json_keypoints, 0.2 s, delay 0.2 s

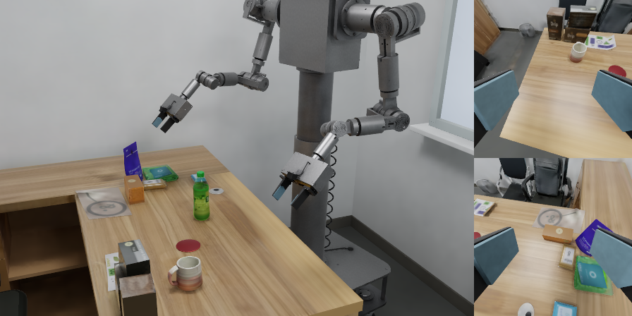R 525 -404 313, 72 -2 -69, -2 -100 0, 82. L 475 414 275, 74 3 -67, 1 -100 -4, 82. Base. Camera 1333 1485 908, -50 -79 -34, -84 54 0
{"right": {"points": [438.7, -402.4, 396.2, 526.1, -353.3, 312.9, 524.2, -455.3, 313.2]}, "left": {"points": [385.7, 409.8, 355.7, 475.1, 362.9, 273.1, 474.0, 464.8, 277.0]}, "base": [0.0, 0.0, 0.000]}

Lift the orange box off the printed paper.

{"right": {"points": [438.7, -402.4, 396.4, 526.2, -353.3, 313.1, 524.2, -455.3, 313.4]}, "left": {"points": [385.8, 409.8, 355.7, 475.2, 362.9, 273.2, 474.1, 464.8, 277.1]}, "base": [19.8, -4.0, 0.016]}
